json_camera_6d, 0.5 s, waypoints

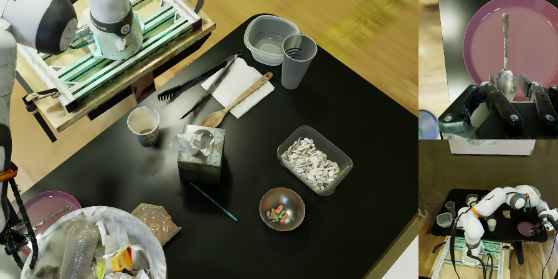R -482 238 1167, 33 21 92, 59 72 -37, 47. Camera 1168, 0 -46 -89
{"arm": {"position": [-0.482, 0.238, 1.167], "rotation": [0.740, -0.664, -0.110, 0.588, 0.717, -0.374], "gripper": 0.047}}

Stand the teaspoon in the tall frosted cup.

{"arm": {"position": [-0.482, 0.236, 1.163], "rotation": [0.739, -0.664, -0.108, 0.590, 0.717, -0.372], "gripper": 0.000}}
